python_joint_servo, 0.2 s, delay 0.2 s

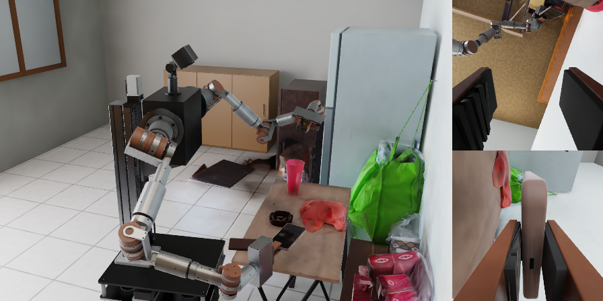R joints -115 34 110 -86 -22 -68 -12, 577 -466 103, 44 90 4, -3 -3 100, 11. L joints -132 -69 100 -73 76 -89 51, 634 197 342, -19 -97 -18, 95 -13 -28, 40. Torso joints 423. Base. Head 0 54. Camera 654 -1789 941, -18 92 -34, 98 19 0
right.servo_j([-2.004, 0.588, 1.921, -1.496, -0.378, -1.182, -0.215])
right.gripper.move(0.011)
left.servo_j([-2.305, -1.211, 1.746, -1.277, 1.320, -1.554, 0.884])
left.gripper.move(0.040)
torso.move(0.423)
base.move(0.000, 0.000, 0.000)
head.move(0.000, 0.950)

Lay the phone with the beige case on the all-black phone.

right.servo_j([-2.347, 0.799, 2.059, -1.796, -0.128, -0.954, -0.502])
right.gripper.move(0.000)
head.move(0.000, 0.948)
